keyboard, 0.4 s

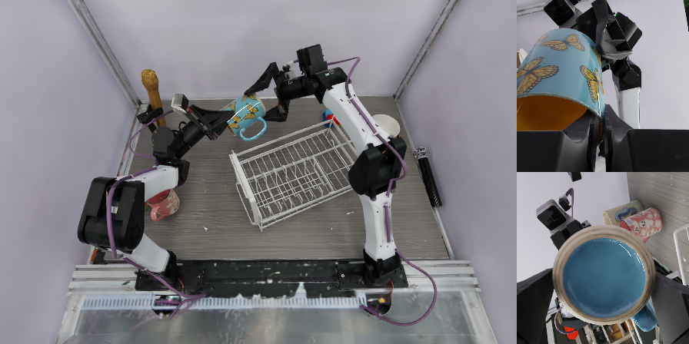R -22 568 552, -90 42 14, 38 89 -24, 89. L -94 550 502, 72 -26 64, -12 -96 -25, 7. Camera 856, -2 87 49, 100 2 0

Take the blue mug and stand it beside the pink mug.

R> d41 r19 s5 L> a3 w5 q1 j1 x7
